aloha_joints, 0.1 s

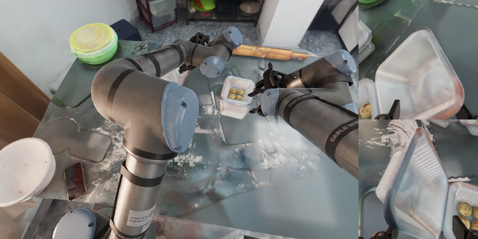R joints -81 -104 -114 -41 123 -89, 542 -187 141, 7 56 -83, 98 13 17, 71. L joints -106 -134 -72 -63 130 -60, 731 114 102, 18 62 -77, 72 -61 -32, 73. Camera 65 -25 781, 49 15 -86, 19 -98 -6
[-1.844, -2.347, -1.261, -1.104, 2.269, -1.044, 0.83, -1.417, -1.818, -1.995, -0.715, 2.142, -1.554, 0.81]

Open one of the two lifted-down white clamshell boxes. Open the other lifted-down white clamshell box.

[-1.845, -2.370, -1.252, -1.094, 2.281, -0.966, 0.84, -1.419, -1.819, -2.082, -0.582, 2.124, -1.488, 0.81]
